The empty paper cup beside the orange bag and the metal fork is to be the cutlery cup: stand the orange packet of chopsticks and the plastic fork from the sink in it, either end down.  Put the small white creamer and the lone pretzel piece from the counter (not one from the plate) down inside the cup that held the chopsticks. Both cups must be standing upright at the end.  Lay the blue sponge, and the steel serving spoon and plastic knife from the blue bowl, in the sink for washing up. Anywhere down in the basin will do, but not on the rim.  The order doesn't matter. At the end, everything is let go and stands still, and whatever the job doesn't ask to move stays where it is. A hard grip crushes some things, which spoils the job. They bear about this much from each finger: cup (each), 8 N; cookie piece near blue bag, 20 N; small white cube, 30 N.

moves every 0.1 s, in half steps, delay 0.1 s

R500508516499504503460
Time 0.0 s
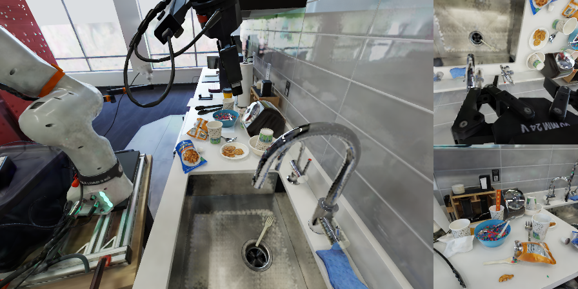C534 R509530353524593527494474596088e375465350

R501518532497508507460
R501540576494520513460
R503560615491530520460
R505576641487536524460
R507586652484540528468
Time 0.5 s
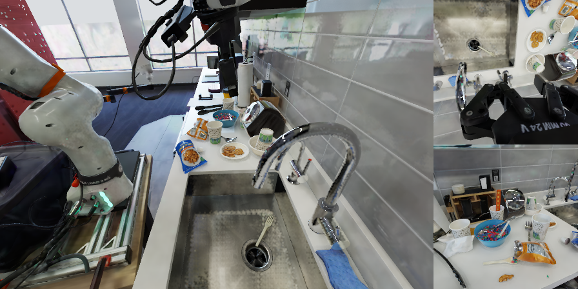C534 R508535365519595523504476597052e377464353

R508588654484542528477
R511588652483542526487
R513586651484540524500
R516582651485538521500
R518580655487536517500
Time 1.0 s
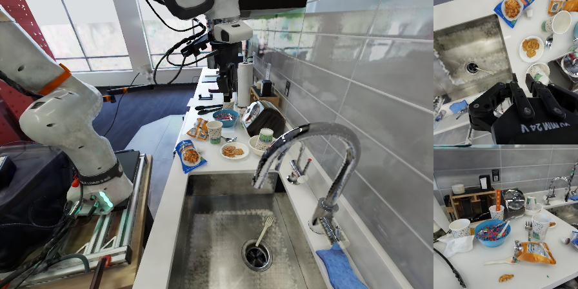C534 R506553395505599512531487594024e389461360

R519580656488532514500
R518582659487528510500
R518582662488526507500
R517582665489524504500
R515584666490524503500
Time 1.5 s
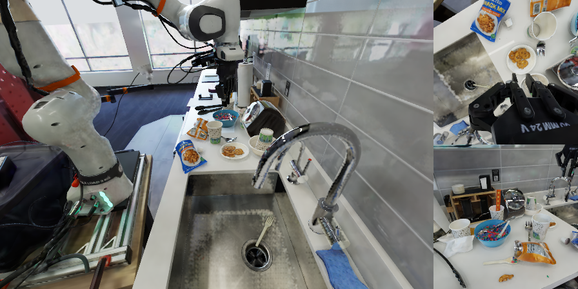C534 R505569425498600504548497588024e408462368

R516584667491522501500
R516586667491522501500
R517586669491522501500
R516588672493524500500
R516590675493526497500
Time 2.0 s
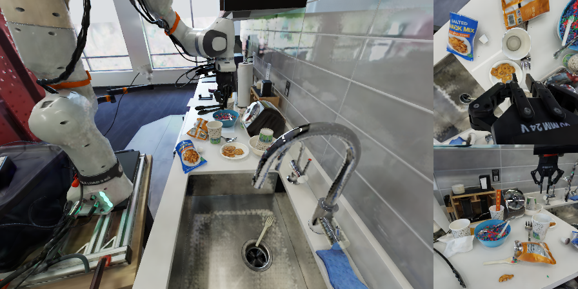C534 R504585455497600498559503581024e427469380

R514592676495530496500
R513594674498532492500
R512596672498534489500
R515590658497534488500
R515582647497532488500
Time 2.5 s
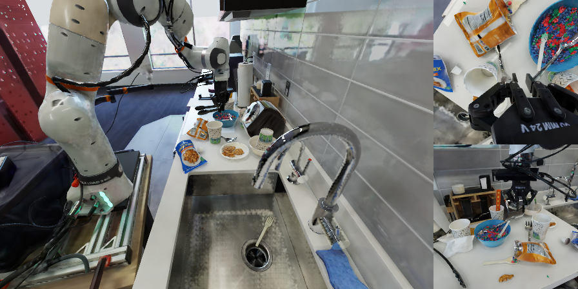C534 R502602485499600496572503570024e441483397

R519562614497526488500
R522542584497520490500
R524520548498512492500
R524504525497508495500
R521494508495506496500
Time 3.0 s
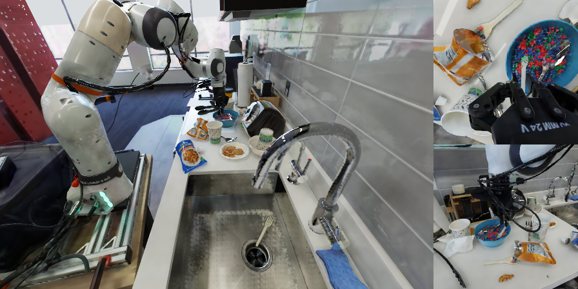C534 R501613503503600497580500560024e444496410

R517490501495504496500
R512492500495502496500
R509494499
R507496500
R504498502
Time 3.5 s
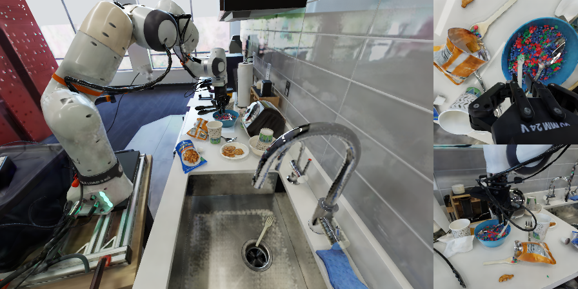C534 R503612503504600495581499559024e445498411

hold
hold
hold
hold
hold
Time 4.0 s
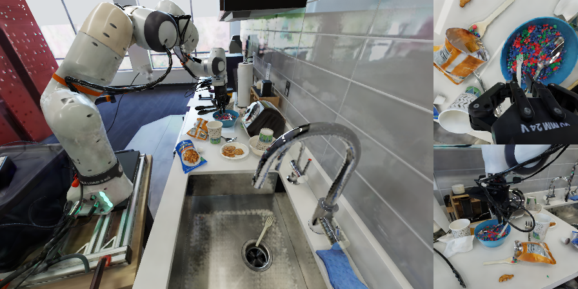C534 R504612504505600494581499559024e444498411

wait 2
R504514495501502502500
R508530490502504503500
R510548489
R509562492504504502500
R509560499505502501500
R505552504505502501500
R504536507507502500500
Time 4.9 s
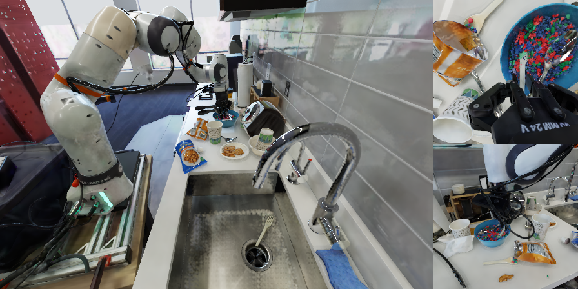C534 R505620501504600493582501558024e446502413

R505522509507502500500
R505510509
R504506507
R503504505
R503504505
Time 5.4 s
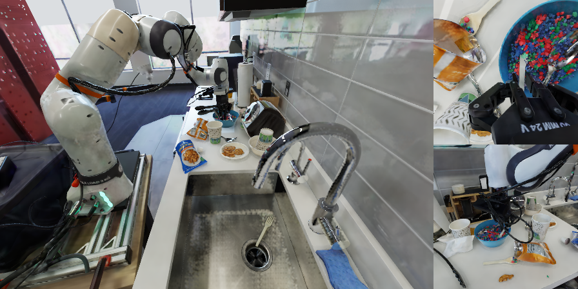C534 R505624501504600493582501558024e447504413

R501504506504500500475
R500504504504500500475
R499502503503500501478
R498502501501500502488
R497500499501500502490
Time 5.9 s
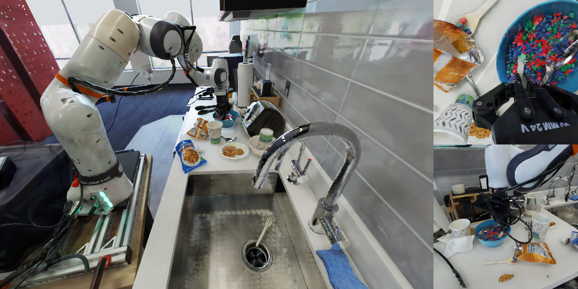C534 R506624502505600495582499557011e447504413

R497500499501500502490
R497500499501500502490
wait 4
R502492492
R509482483
R520456467
R529428450
R528392437501496502490
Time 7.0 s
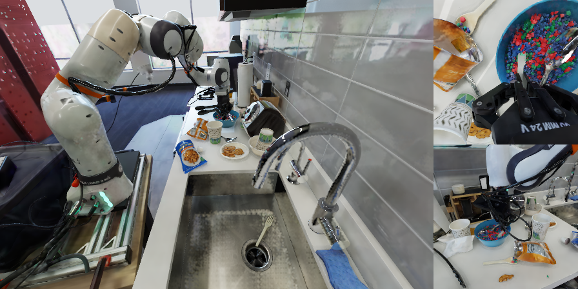C534 R508623501504600496583499556011e447502412

R516366430500494504490
R493366395504486514490
R471378361507478524490
R458404325510472529490
R454426299511470531490
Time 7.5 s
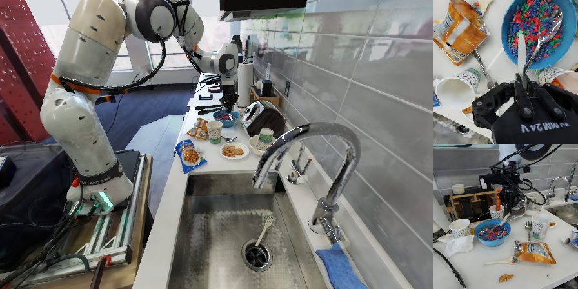C534 R513604488497600502580501561011e446490400

R452448287512470528490
R449464286512472523490
R449482293511476519490
R447494299510478517490
R449516309508482514490
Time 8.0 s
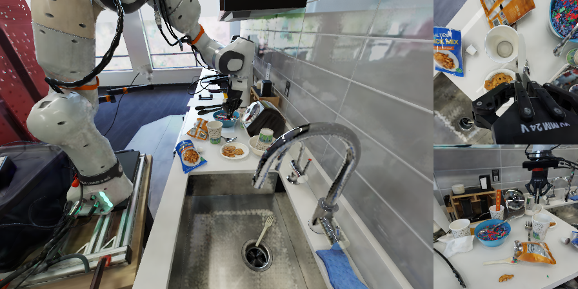C534 R511598451481597511569506572011e440475380

R452532314508486509490
R457552323506490506490
R463566329507492503490
R465576332505494501490
R467580336505496501490
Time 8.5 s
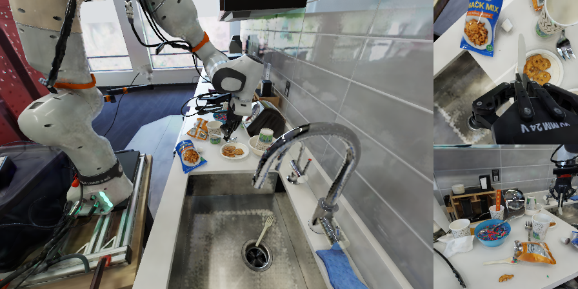C534 R505608416473595514564507576011e437471370

R472584340
R476588347504496500490
R477604364505496501490
R478618378505496501490
R480640400505496504490
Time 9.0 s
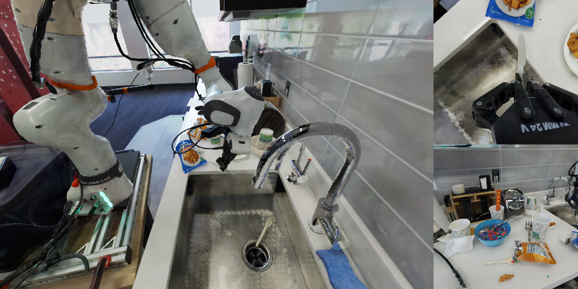C534 R500625386473595517565505576011e442474363

R481658418505496504490
R483672436505496504490
R489682446505496504490
R499670463504496502490
R508658474
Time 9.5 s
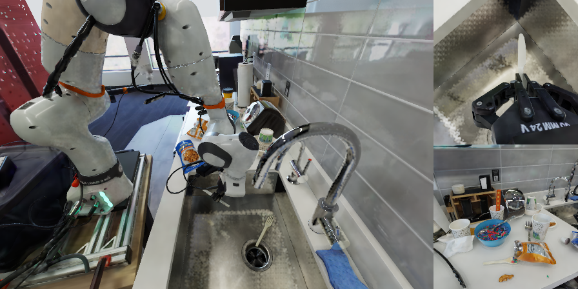C534 R493653370471594519565505576011e459488357

R516628488
R520602498
R522570501
R522544501
R521524499
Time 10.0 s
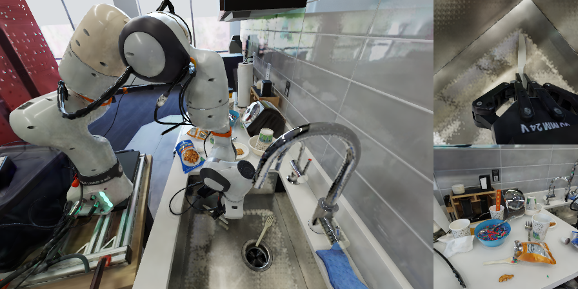C534 R492675368470593519564505576011e471506354

R519510500
R516504500
R513502499
R512502500
R507502500
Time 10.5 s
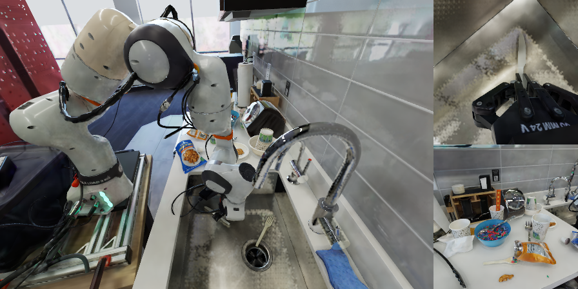C534 R494676368471594520564504577011e472508354

hold
hold
hold
hold
hold
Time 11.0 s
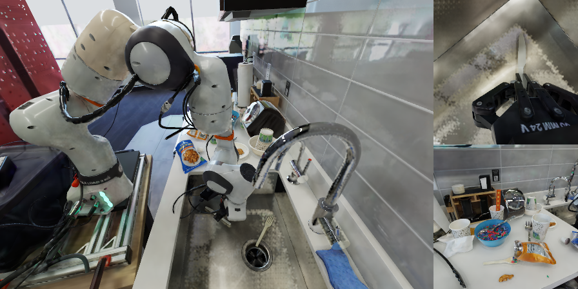C534 R495677368471594520563503577011e472509354

hold
hold
hold
hold
hold
R500496500501500502520
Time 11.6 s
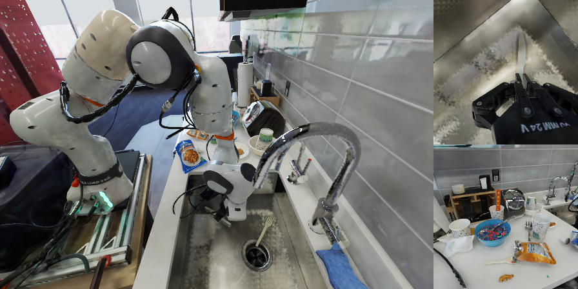C534 R495677368470594519563504577011e472509354

R500496500501500502520
R500496500500500500519
R502498499500500500510
R500478500
R500460500
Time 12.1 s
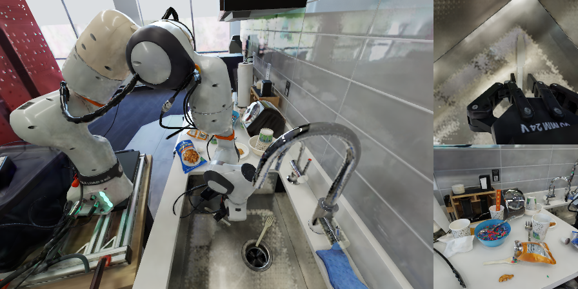C534 R495677368470593520563504577030e472508354

R503434498496510498500
R504414495492520495500
R508424490484546489500
R512440488476566484500
R514462485469578479500
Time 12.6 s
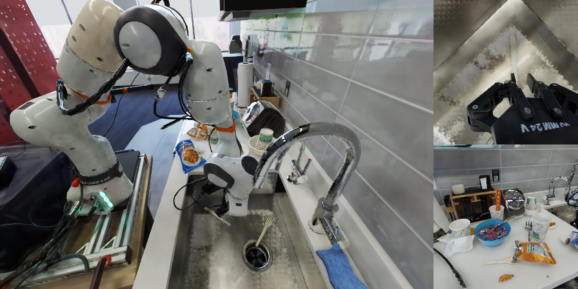C534 R499668367476595521573504569030e469502356

R515478482466584478500
R523488477468588477500
R535492470469590479500
R558496456474592480500
R577504445478594483500
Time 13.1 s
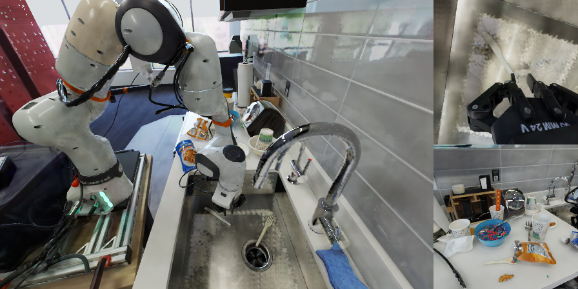C534 R506665364497599510598501521030e467499362

R605516430485594486500
R628530419489596486500
R631538419493588488500
R624546423497582490500
R595544441499562494500
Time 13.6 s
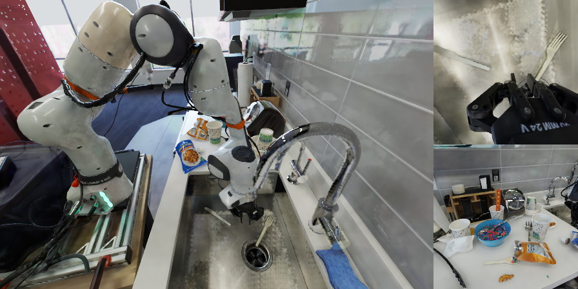C534 R526665351509600501593492465030e469503368

R570540458497546495500
R539532476498528497500
R519526489497516499500
R504520495498510501500
R500516496498508501500
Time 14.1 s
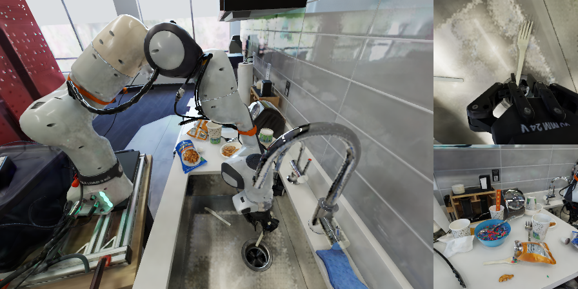C534 R537668345511599498583489446030e473511370

R499512494500506500500
R499512494500506500500
R499510494
R499508494
R500506496
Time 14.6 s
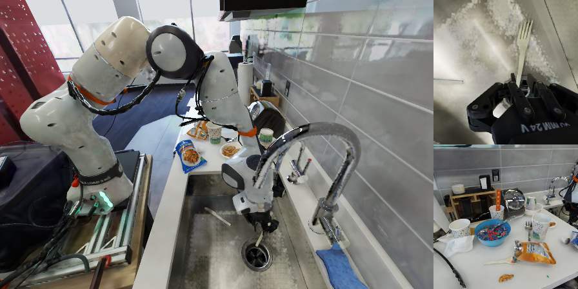C534 R537670344511599498582490444030e473512371

hold
hold
hold
hold
hold
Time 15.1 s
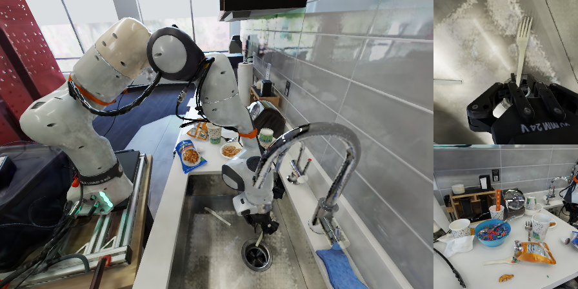C534 R537670344511599497581490443030e473513371

hold
hold
hold
hold
hold
hold
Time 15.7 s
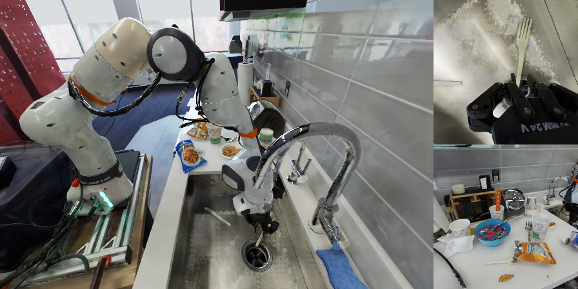C534 R537670344511599498581489443030e474513370

R499508498
R501518497500500500500
R502534496500502500500
R506548494
R509548495
R510542497
R511530498
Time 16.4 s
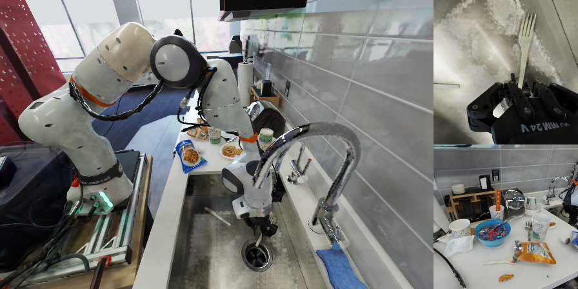C534 R536675344511599498581490442030e475516369

R511520498
R509512499
R509508499
R506508499
R504508500
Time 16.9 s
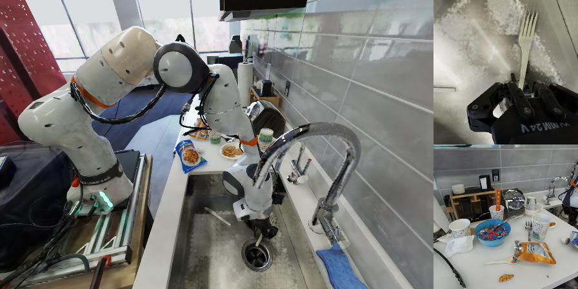C534 R537678343511599498581490442030e476519369

R504508500500500500470
R504508500498500501470
R500502500498500501473
R500502500498500501483
R497502499498500501490
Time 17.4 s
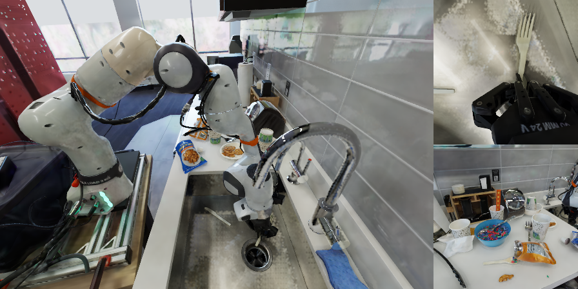C534 R538678344512599498580489442010e476519369

R497502499498500501490
R497502499498500501490
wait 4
R492492502
R485482506
R469454518499494503490
R451424527499486503490
R430384542499462505490
R413348554500440507490
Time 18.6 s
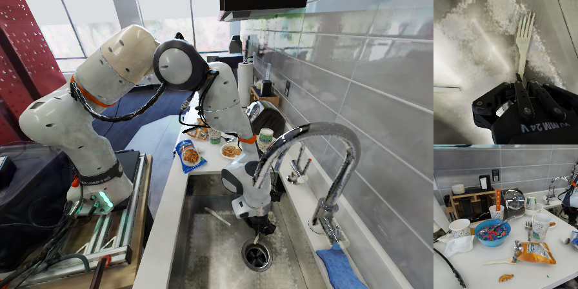C534 R535675346511599497583489445010e474516371

R401326564501422509490
R391314567500414512490
R389314576500416512490
R390316582500420512490
R400322594499426510490
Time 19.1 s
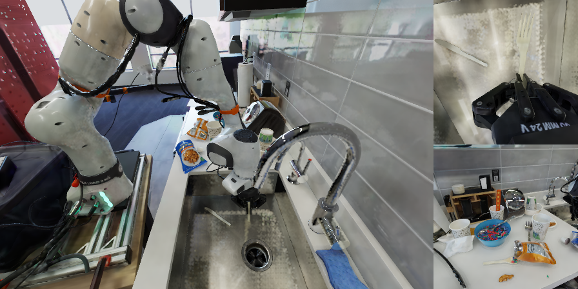C534 R525650357509600498599491487010e460492376

R410328603498432508490
R420334611497438507490
R427340616496446505490
R430346616495450503490
R432350613496454500490
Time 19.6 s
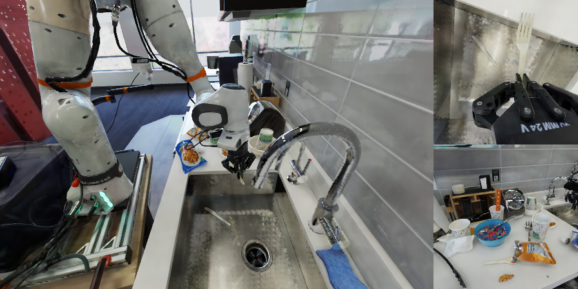C534 R517621377509599494595493530010e435472378

R436360611492456498490
R438366607489458493490
R443378607480460486490
R445390607476462479490
R447406611466466471490
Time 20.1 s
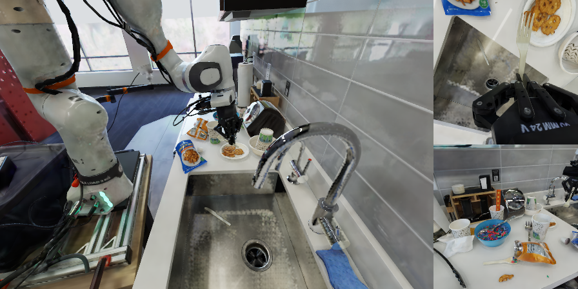C534 R510598401517598489581493557010e417463366

R453418609460470464490
R461430610453474453490
R469438612449476446490
R477446614445478440490
R485452619445480435490
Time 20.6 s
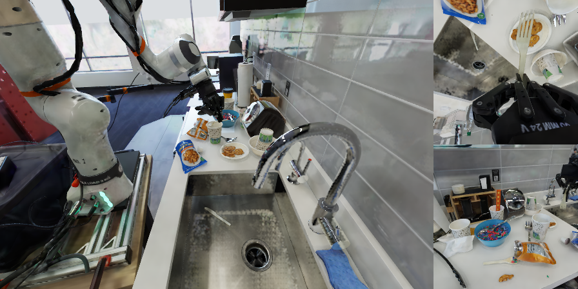C534 R501585424544585471565492575010e410462368

R489456626443480432490
R493458632445480431490
R499462627448480436490
R501466618452482440490
R509472590465488453490
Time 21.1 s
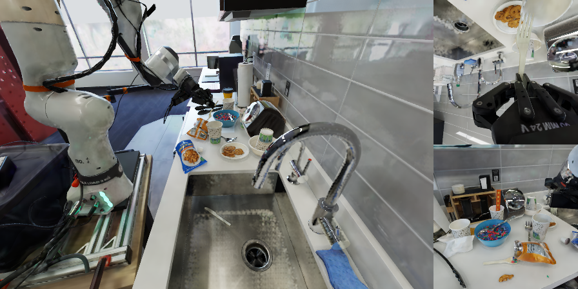C534 R494578447576548457551497586010e410467388

R513476565474492464490
R518476538486496476490
R520474518491498485490
R516472507496500489490
R513472502498500492490
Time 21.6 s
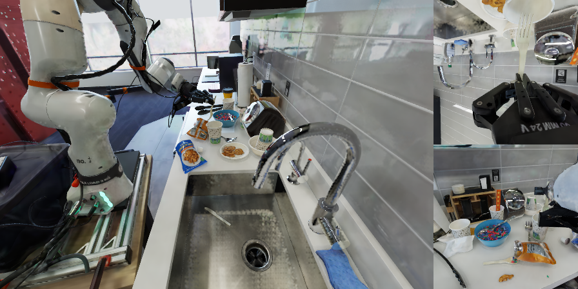C534 R494578457584530456546501589010e411474403

R512472500498498492490
R512476500498498492490
R509480499499498494490
R503486498
R502492499
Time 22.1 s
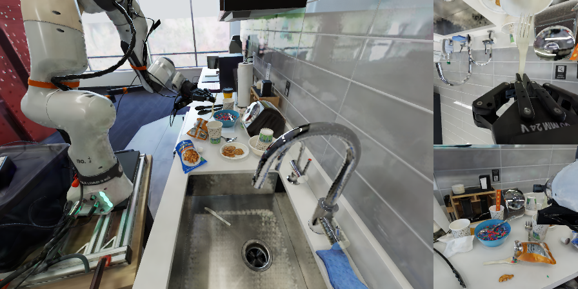C534 R495575457586527456546500589010e411474403

R499494498
R499496498
hold
hold
R500502496
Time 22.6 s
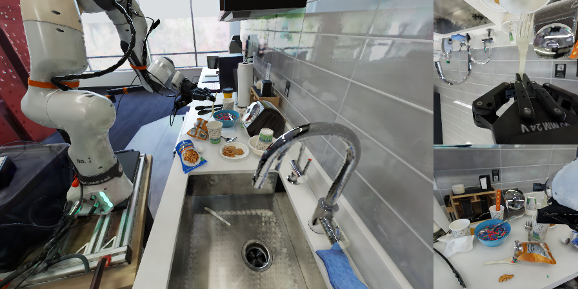C534 R495574457586526456546500589010e411474403

R500502496
R500504496
R498504497
R498502497
hold
hold
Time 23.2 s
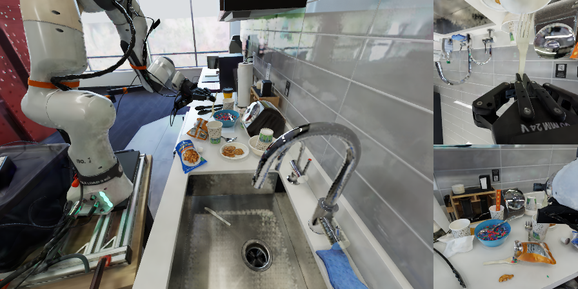C534 R495574457586526456546500589010e412473403

hold
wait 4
R504512500502500508490
R508522498505500513490
R516542492511500522490
R522558487514502531490
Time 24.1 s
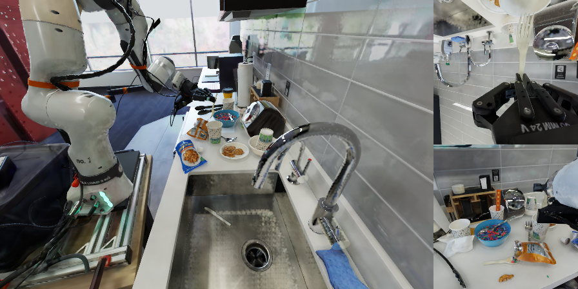C534 R496576457585529457545499589010e412473402

R517572485512502528490
R511578487506504522490
R501584490501502513490
R496592498500504507490
R497598502500504504490
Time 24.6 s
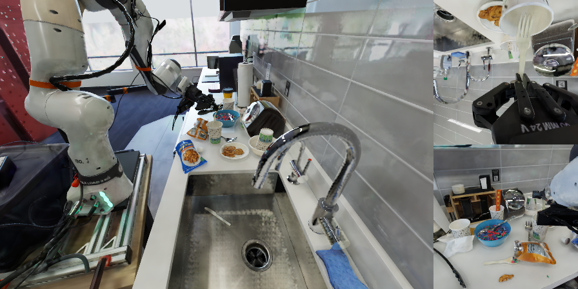C534 R499587455582542460544499590010e415474401

R500600504
R507590508
R512580512
R515560514
R516546516
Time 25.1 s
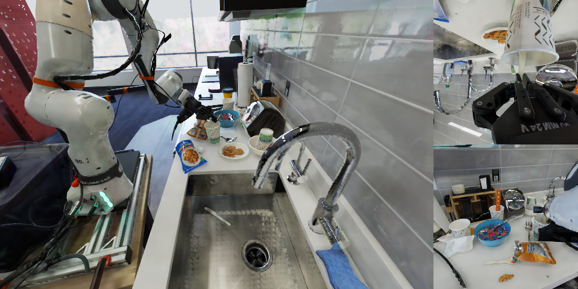C534 R496602453580544459545500589010e418479408

R516530516
R515520514
R515514514
R514512512
R513512511499500498522
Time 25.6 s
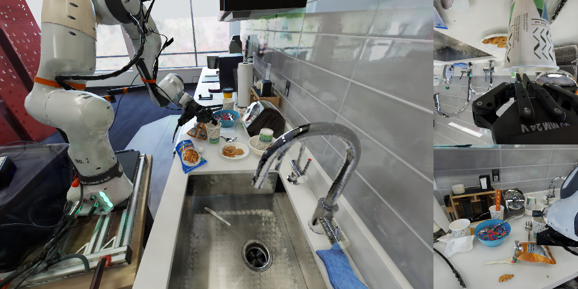C534 R497605454580543459546500589010e419481411

R513512511499500498522
R512510509499500498522
R507508508500500500513
R489492513
R474476518
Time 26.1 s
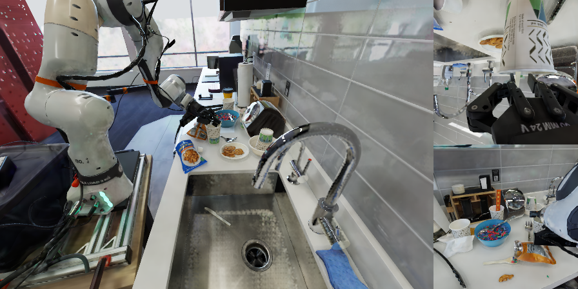C534 R499607455580543459546499589032e419483412

R465452542501502502500
R461432560500504504500
R489420591502508511500
R516416612502510515500
R558434617500510516500
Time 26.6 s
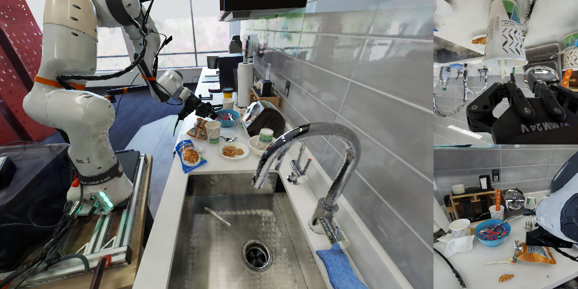C534 R496600468580546461545496589032e418483413

R589456614499510514500
R616492601497512514500
R636518591496512512500
R649536581494510510500
R656542574494510510500
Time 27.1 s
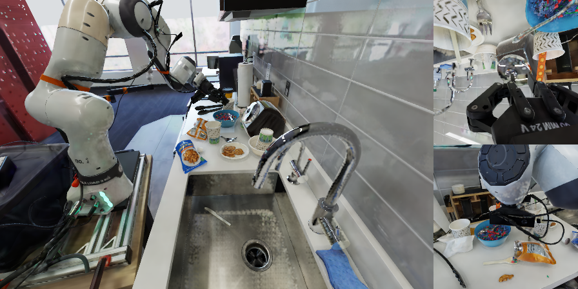C534 R515591488577551461548496588032e424493420

R645544567494508510500
R634540560496506509500
R600532547498506508500
R570524535498506508500
R537514522498506508500
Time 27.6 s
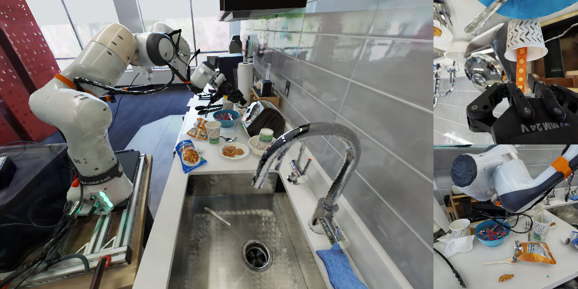C534 R540597498575551459549497587032e435515428

R513504511498506508500
R502498503498506508500
R497496495498506508500
R495496491496506509500
R496498489496506509500
